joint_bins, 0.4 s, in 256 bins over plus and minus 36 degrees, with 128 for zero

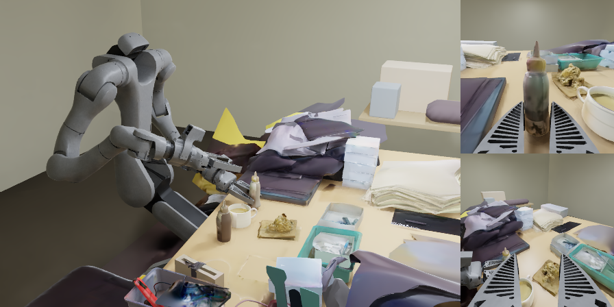R joints -112 -18 24 -153 10 -52 57, 417 -112 272, 62 69 -38, 74 -67 -1, 83. L joints 120 36 27 -119 -19 -2 28, 430 122 44, 93 -18 -33, -19 -98 0, 50. Camera 954 -1609 892, -32 88 -34, 94 34 0

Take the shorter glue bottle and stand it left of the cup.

128 128 128 128 128 128 128 179 127 127 128 135 128 122 124 178
